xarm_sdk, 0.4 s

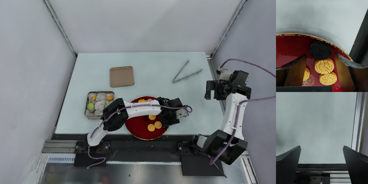R 254 -399 201, 56 0 -83, 1 -100 0, 85. L 161 -141 39, 5 -34 -94, -98 -19 2, 58. Camera -169 6 959, 51 3 -86, 2 -100 -2
right.set_servo_cartesian([254.0, -399.2, 201.2, -179.9, -34.4, 0.3])
right.set_gripper_position(850)
left.set_servo_cartesian([161.2, -140.8, 38.9, 178.6, -19.9, -78.4])
left.set_gripper_position(577)

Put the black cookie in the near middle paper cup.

right.set_servo_cartesian([253.8, -398.9, 201.0, -179.8, -34.3, 0.3])
left.set_servo_cartesian([162.7, -141.3, 25.1, 180.2, -20.0, -77.9])
left.set_gripper_position(571)
